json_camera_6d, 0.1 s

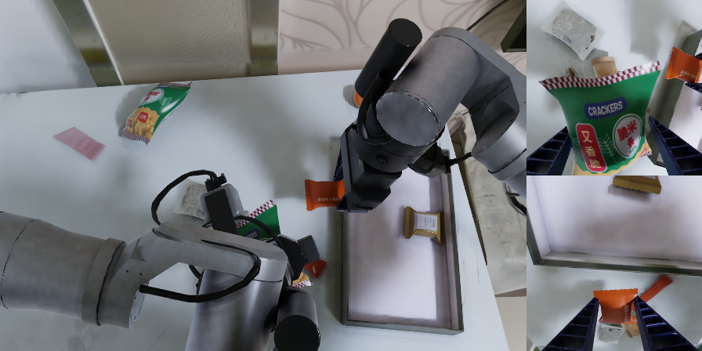R 117 27 746, -13 42 90, 3 91 -42, 44. L -1 116 681, 7 -2 100, 92 -39 -7, 89. Camera 768, 0 -42 -91
{"right": {"position": [0.117, 0.027, 0.746], "rotation": [0.991, 0.031, 0.130, 0.026, 0.907, -0.420], "gripper": 0.044}, "left": {"position": [-0.001, 0.116, 0.681], "rotation": [-0.391, -0.920, 0.003, 0.918, -0.390, -0.070], "gripper": 0.089}}

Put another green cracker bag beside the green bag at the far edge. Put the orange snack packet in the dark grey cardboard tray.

{"right": {"position": [0.171, 0.047, 0.745], "rotation": [0.990, 0.104, 0.100, -0.053, 0.907, -0.419], "gripper": 0.039}, "left": {"position": [-0.013, 0.055, 0.707], "rotation": [-0.361, -0.932, -0.041, 0.930, -0.356, -0.097], "gripper": 0.085}}
